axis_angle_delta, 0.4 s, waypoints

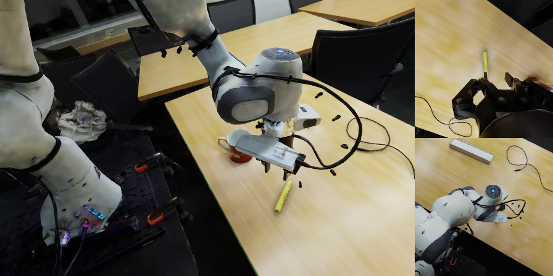R 502 -172 109, -1 -4 -100, -46 89 -3, 52. Camera 240 -487 628, 20 72 -66, 89 -41 -18

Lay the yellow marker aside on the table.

position: 4.0 -0.9 -4.8; rotation: 0.42 -0.13 0.90 5.4; gripper: 5.2
